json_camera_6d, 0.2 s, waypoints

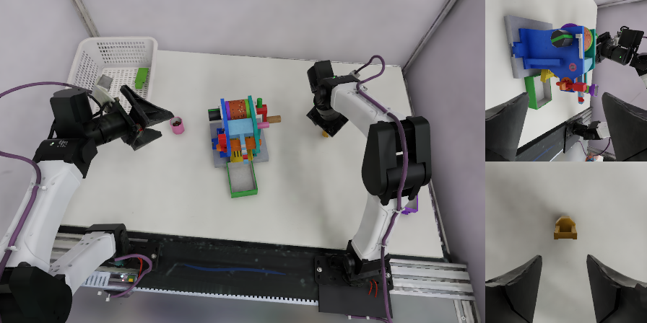R 255 -107 918, 39 11 92, 65 68 -36, 52. L -197 -92 717, 63 -41 66, 51 -42 -75, 84. Camera 829, 1 -46 -89
{"right": {"position": [0.255, -0.107, 0.918], "rotation": [0.659, -0.728, -0.189, 0.645, 0.676, -0.355], "gripper": 0.052}, "left": {"position": [-0.197, -0.092, 0.717], "rotation": [-0.586, -0.809, 0.052, 0.513, -0.420, -0.749], "gripper": 0.084}}

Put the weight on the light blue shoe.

{"right": {"position": [0.265, -0.103, 0.941], "rotation": [0.658, -0.730, -0.187, 0.645, 0.674, -0.360], "gripper": 0.053}, "left": {"position": [-0.197, -0.092, 0.717], "rotation": [-0.586, -0.809, 0.053, 0.513, -0.420, -0.749], "gripper": 0.085}}
